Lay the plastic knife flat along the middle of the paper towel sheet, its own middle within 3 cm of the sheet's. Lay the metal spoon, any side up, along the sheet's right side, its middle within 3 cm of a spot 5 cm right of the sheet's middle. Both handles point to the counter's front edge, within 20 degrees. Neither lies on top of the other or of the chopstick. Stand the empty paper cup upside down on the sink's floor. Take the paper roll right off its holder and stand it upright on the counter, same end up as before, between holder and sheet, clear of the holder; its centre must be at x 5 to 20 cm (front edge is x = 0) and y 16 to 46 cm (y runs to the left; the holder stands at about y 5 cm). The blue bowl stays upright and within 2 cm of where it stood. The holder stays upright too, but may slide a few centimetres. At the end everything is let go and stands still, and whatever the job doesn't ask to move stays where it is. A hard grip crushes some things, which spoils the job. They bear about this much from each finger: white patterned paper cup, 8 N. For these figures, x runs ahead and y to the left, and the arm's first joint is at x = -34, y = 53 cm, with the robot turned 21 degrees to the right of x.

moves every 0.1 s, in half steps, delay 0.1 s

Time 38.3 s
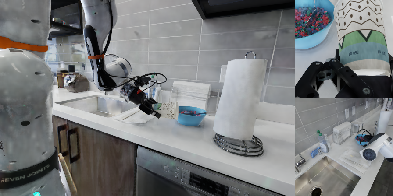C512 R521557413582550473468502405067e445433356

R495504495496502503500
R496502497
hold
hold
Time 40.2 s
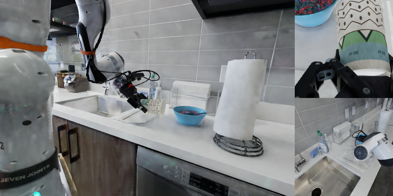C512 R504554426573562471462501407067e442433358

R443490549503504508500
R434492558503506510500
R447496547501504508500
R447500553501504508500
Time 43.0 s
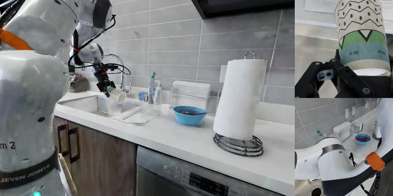C512 R444551482549585479460500408067e441452388

R445554553503508508500
R438564558505508511500
R449556548505508507500
R452566546505506509500
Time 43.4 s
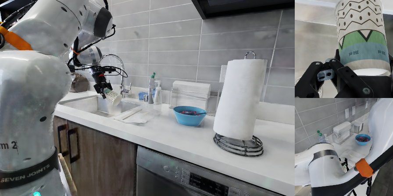C512 R437557488544587479460499409067e441458394

R452576546507506509500
R445588549508506513500
R456576541509506509500
R457582539509506509500
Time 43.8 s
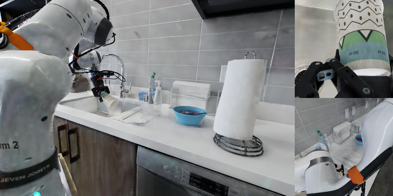C512 R430565493538591481460498409067e440464398

R455588538509506511500
R450596540511506511500
R459582533509506509500
R460586531509506511500
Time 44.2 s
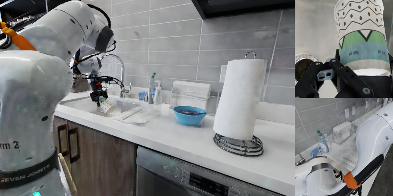C512 R424575496532594484459498409067e440469401

R459588533510504513500
R457590535510504515500
R464580528509506511500
R475570523513506522500
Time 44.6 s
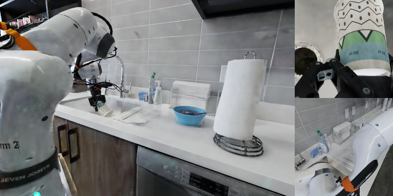C512 R419584500524596488459498409067e442474403

R481564520518506531500
R490556513521504541500
R494554499522502545500
R497546490522500547500e585492471
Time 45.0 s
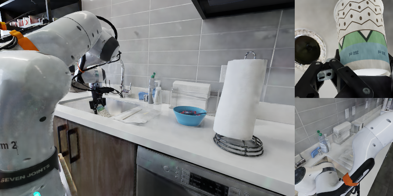C512 R417590505506600498457500410067e449476403

R494538483522500547500
R491532479522498547500
R489526476522498547500
R489528476522498547500
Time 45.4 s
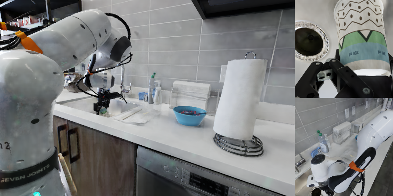C512 R419592506482598510457501410067e462476398

R489532476520498549500
R487532480515498536500
R484532482515498536500
R480532485517498539500
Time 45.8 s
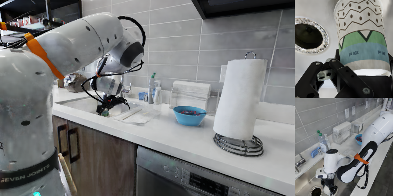C512 R421594504463591519456501410067e475481392

R476528485514498534500
R478526487509498523521
R476524487506498515521
R471520490503498506519
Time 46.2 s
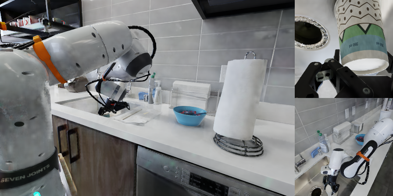C512 R422595504451584524456500410079e482487389

R469518488501498504510
R472518486
R479518489
R489516492
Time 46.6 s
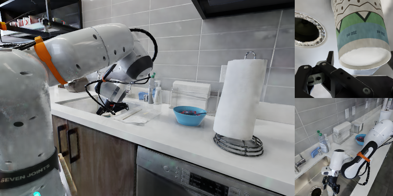C512 R418596503449583524457500410088e483489389

R498512498
R506508501
R508506501
R506504501
